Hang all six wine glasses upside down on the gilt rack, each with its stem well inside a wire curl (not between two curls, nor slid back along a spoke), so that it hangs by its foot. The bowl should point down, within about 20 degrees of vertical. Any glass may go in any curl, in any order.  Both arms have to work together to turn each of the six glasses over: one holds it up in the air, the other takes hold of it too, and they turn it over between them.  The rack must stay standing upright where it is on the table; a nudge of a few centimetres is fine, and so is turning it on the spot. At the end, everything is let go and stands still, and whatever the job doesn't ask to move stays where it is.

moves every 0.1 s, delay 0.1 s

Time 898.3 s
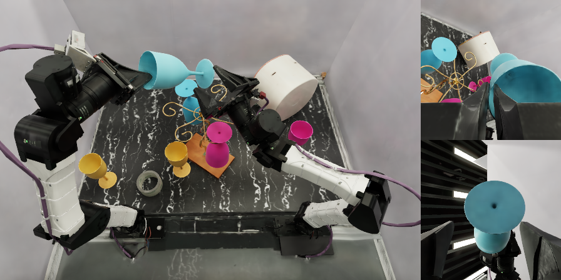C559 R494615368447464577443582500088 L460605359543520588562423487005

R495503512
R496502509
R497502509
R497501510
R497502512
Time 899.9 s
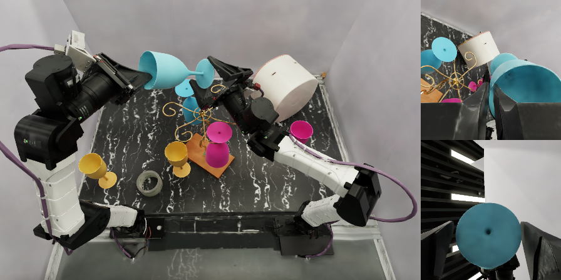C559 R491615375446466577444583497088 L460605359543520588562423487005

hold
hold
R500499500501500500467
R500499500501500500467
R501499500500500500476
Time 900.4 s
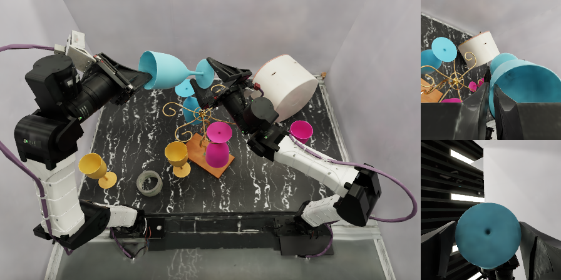C559 R491615375446466577445583497078 L460605359543520588562423487005

R501499500500500501481
R501499500500500501481
R501499500500500500481
R501496501503500496490 L499504500502500495496
R501493501506500491490 L498508500505500491497
R500488500510500485490 L497512499509500484497
R500480498514500482490 L497510497513501480497
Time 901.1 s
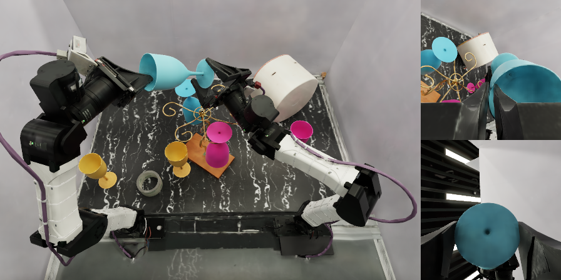C559 R491616376443469576449586497075 L460608360542517589558420488005

R502473496517501480490 L500507498516502478497
R503472496518501479490 L503506501518503477497
R503471497518502479490 L505505502518503477497
R502473497518502479490 L506505503519504477497
R500474496517501480490 L506505503518503477497
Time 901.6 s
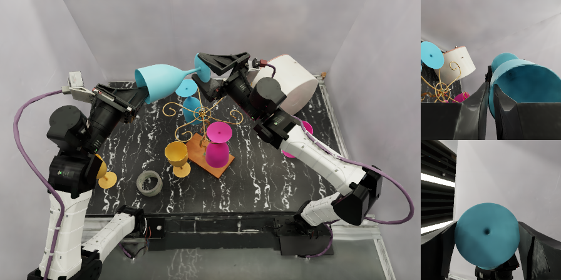C559 R490611376433474569476596512075 L458615359540489591534410474005

R498475494517501480490 L506506503518502477497
R497476493517500480490 L507506503518502477496
R495476491517500480490 L507506503518502477497
R493478491516500479490 L507506503517501477497
R492479490516499479490 L507506503517501477496
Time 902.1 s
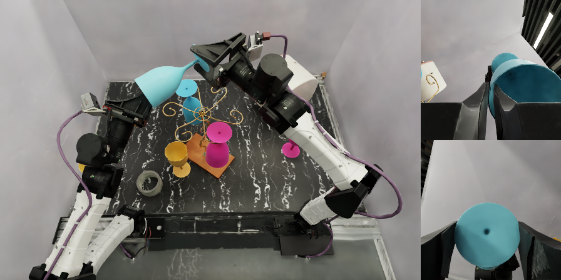C559 R489604377426482565504595532075 L460620361533460586508411455005

R491481489515499480490 L507506503516501478497
R490484489514499481490 L508506503516501479497
R491488489511499484490 L507505502514501482530
R491491488509499487490 L505503500512501485530
R492495489506499492490 L502501498508501491526
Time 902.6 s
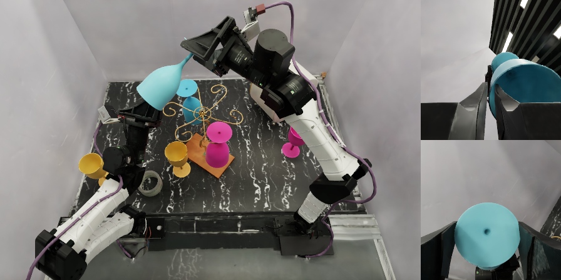C559 R486598376422490562527584547075 L463624364520439577486421441020

R493502493503499495490 L498496494506501494500
R494504494 L490508486503500497500
R495504496 L485519478
R496503498 L484523478
R499503509506501497490 L484524480499497504500
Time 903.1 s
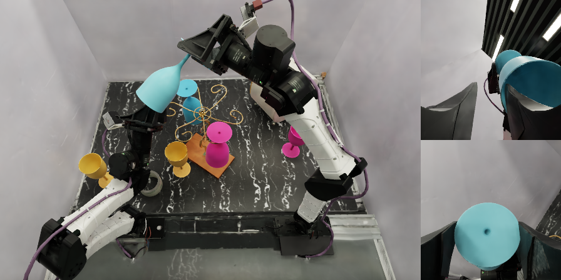C559 R485596374421491561530581550075 L462628362517435574482424437034

R501504522510501495490 L485528487497493509500
R506507536516502492490 L490536496493490515500
R509508547519502491490 L496541503489488520500
R510504541519501492490 L502537510489489520500
R512500535521499492490 L504542514486489521500
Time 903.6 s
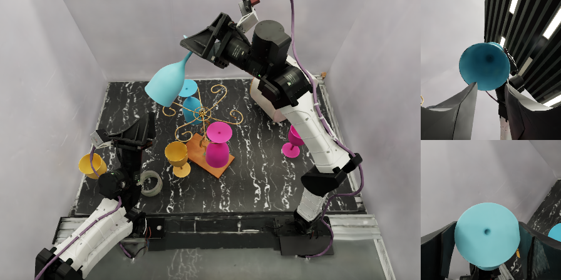C559 R487601384421492561537573557075 L454632352514434574491425434034

R514497531524497491490 L503548516484489522500
R513493524523497493490 L502544513485491520500
R518495527524498492490 L501545510484491520540
R518498528524497490490 L501549511483491522540
R516499523522497491490 L501546510484492520540
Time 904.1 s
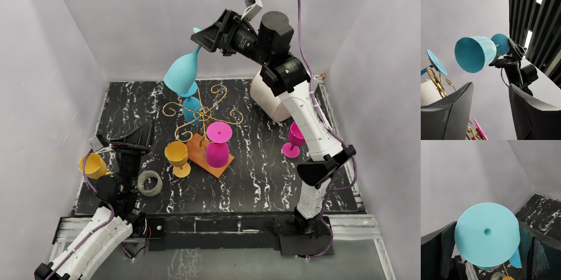C559 R492605398419490558544556570075 L453642353517445582512419443058

R518504528522497490490 L500548509483492521517
R519508528523497488490 L501551509482492522512
R515505521520497490490 L501544507484494519500
R515511524521497488490 L499543505485493521500
R513515524523496486490 L497543505484493523500
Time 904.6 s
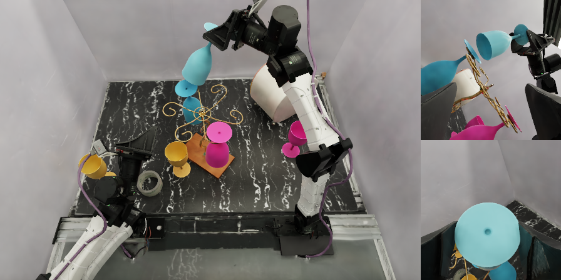C559 R499609409416489554547535581075 L453654354519462590532415458088

R506524520523493483490 L497542503484493525500
R501532518522492481490 L497539502484493526500
R498525511517493485490 L497527500488495521500
R491528503514492485490 L497523500489495520500
R488532498511491484490 L497521501490495519500
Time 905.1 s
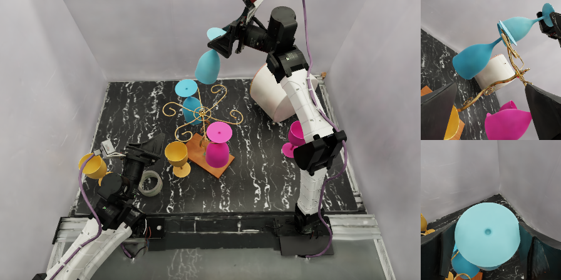C559 R500619416411494544544509589075 L453667355520482596554420474088

R487534496509492484490 L498519500490496518500
R484541494507491483490 L500520500489497518500
R482542492505491484490 L500520501489497518500
R484539490504492485490 L500518500490497517500
R487535491503493486490 L500515500492498515500
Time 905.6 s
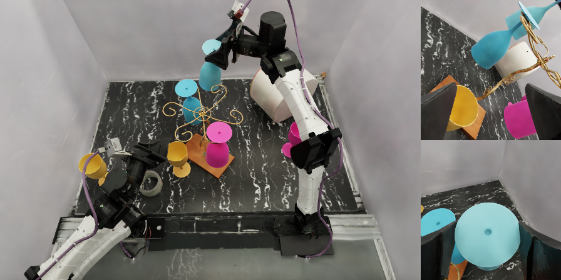C559 R495630414407506535535493593075 L453673355520497598568428484088

R491531493502495488490 L499512500493498513500
R493528494502496489490 L498509500495498511500
R495523495502496491490 L499506499495498509500
R496518495502497493490 L500504498496499508500
R496516496501497494490 L499503499497499507500
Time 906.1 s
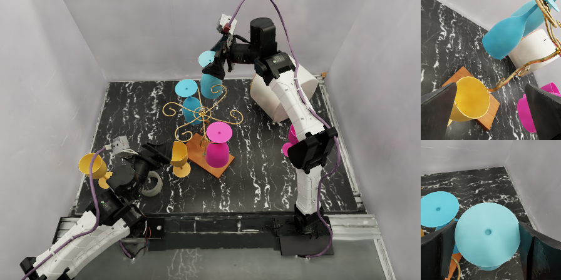C559 R492639412406517530528486595075 L454678354520507598576436489088

R496516496501498494490 L498502499497499506500
R495517496500498494490 L498503499497499506500
R495517496500498494490 L499502499497499506500
R497515498500498495490 L499501499498499505500
R498512500500499496490 L498500500499499504500
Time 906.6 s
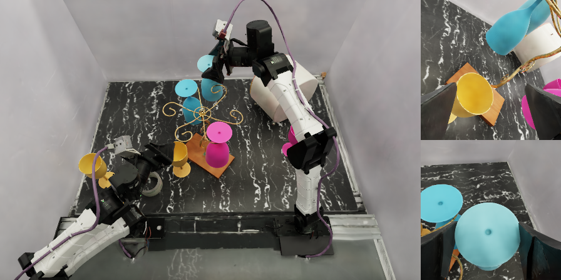C559 R491642410406521527524483595075 L455679354519511598579439491088

R499509501 L497499500499499503500
R500506500 L497498500
R500503500 L498498500
R500502500 L499498500
R500502500
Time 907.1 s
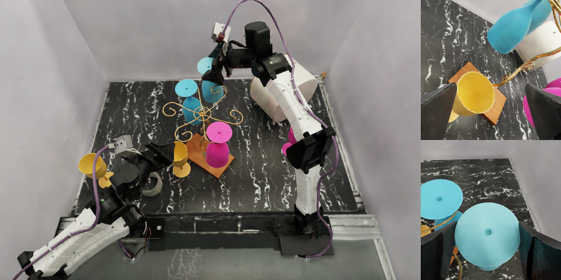C559 R491644410406523527523482596075 L455679354519512597580441492088

hold
hold
hold
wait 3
R497499490 L503504499498501504500
R493499480501501498490 L506510498495502509500
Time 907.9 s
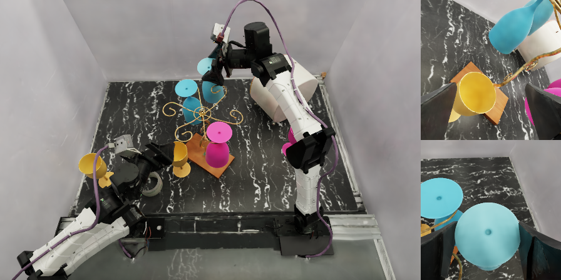C559 R491645410407524527523482596075 L454679354518513597581442492088

R491499470502501496490 L509518495493502515500
R491491463505501495490 L511525492491502520500
R496480460511501494490 L509531488491501523500
R499479461513501493490 L504532487492499524500
R499486462512501492490 L499534486495498524500
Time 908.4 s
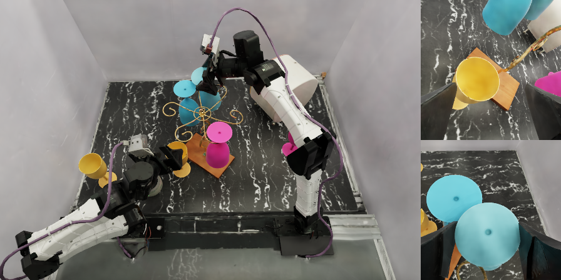C559 R485647401408530527521478595075 L461686351521526594590458491088

R501494467510502491490 L496534486496498524500
R508500473505503491490 L494536488499498523500
R513502475501504492490 L494540491501498523500
R521501480496504496490 L491540496502497522500
R527500481493503500490 L489542499503496521500
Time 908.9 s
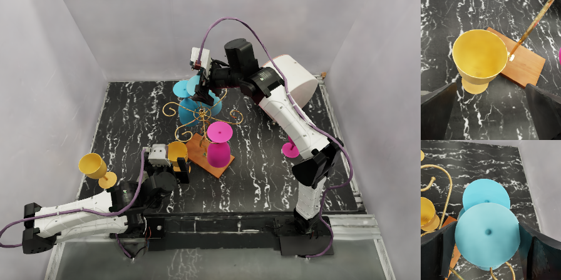C559 R483647390412537529518469594075 L464697345517535592598486487088

R530497485492502504490 L488530501503495514500
R530494487491501507490 L490517502503496508500
R530491491492500511490 L492506502503497502500
R526489492493499513490 L493503502503497500500
R522488494495498514490 L493504501502497500500
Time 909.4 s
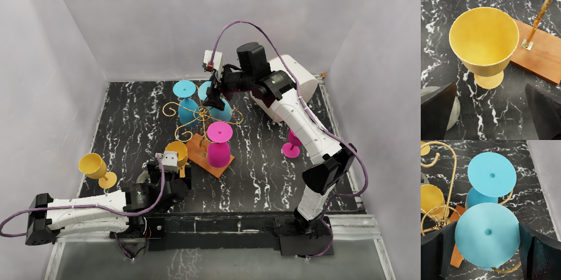C559 R493650387413539529522479595075 L463705345510537592599502488088

R520484496497497515490 L493505501502497501500
R518483498498496514490 L494505501
R517483499498496513490 L496504500
R514483500499496510490 L498502500
R512485501499496508490
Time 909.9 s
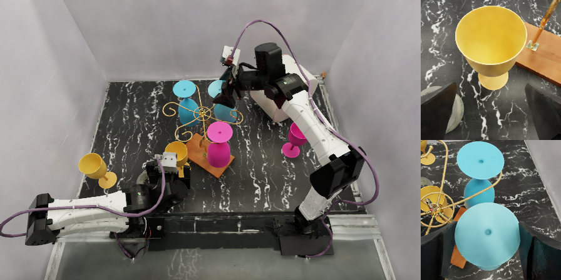C559 R500650391409531528525487596075 L461706345507535593599504491088

R509487503499496506490
R506489506499497505490
R501490510499497504490
R498494511498498502490
R496497511497498502490
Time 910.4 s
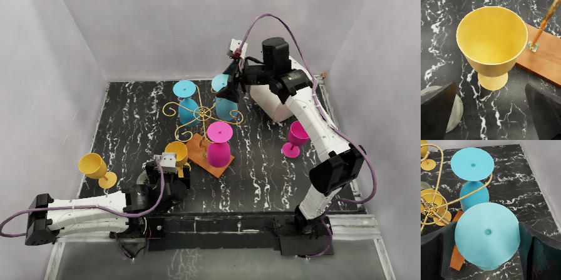C559 R503647394408527527524488596075 L461706345507535594600503491088

R495499508496498501490
R494499505495498501490
R492498504496499501490
R491498503497500502490
R491498502497500503490
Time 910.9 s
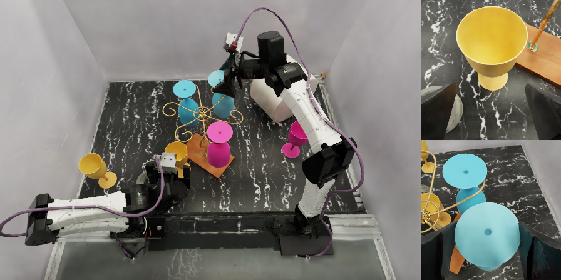C559 R500647398407528524523491597075 L461706345507535594600503491088

R493498502498500503490
R493496500498500504490
R492494498498500506490
R493493497499500506490
R495495494498500507490
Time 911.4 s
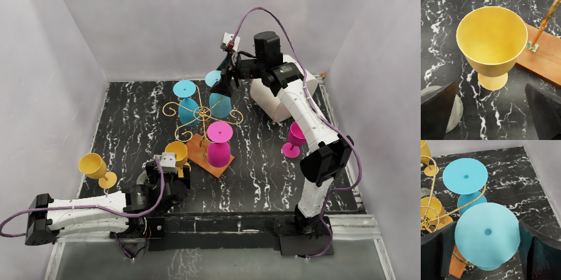C559 R497647398407526524523494597075 L461706345507535594600503491088

R498496491497500508490
R501492490499500508490
R502485489501500507490
R502478489503500506490
R503478489504499505490
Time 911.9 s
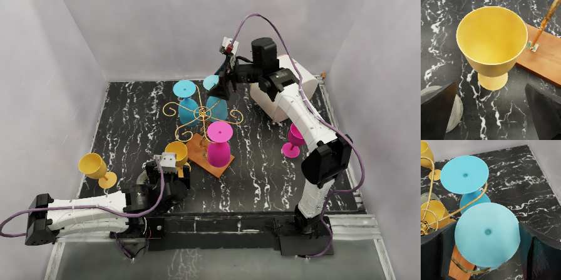C559 R496651398406525523524500597075 L461706345507535594600503491088

R503481490503499504490
R503484490502499504490
R503485490502499504490
R503487491502499503490
R502491493502499502490
